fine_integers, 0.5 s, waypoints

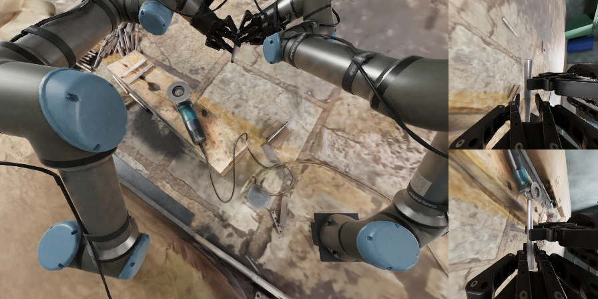R 704 -57 342, 12 76 -64, 10 64 77, 17. L 669 -40 339, -12 -76 -64, -12 -63 77, 38. Camera 76 -5 873, 33 0 -94, 0 -100 0
70354,-5675,34183,2216,27804,12940,1723,66887,-4042,33893,22625,-1971,-681,3819

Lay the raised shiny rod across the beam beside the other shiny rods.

70370,-5684,34202,2215,27802,12929,20,66881,-4063,33847,22627,-1972,-680,20
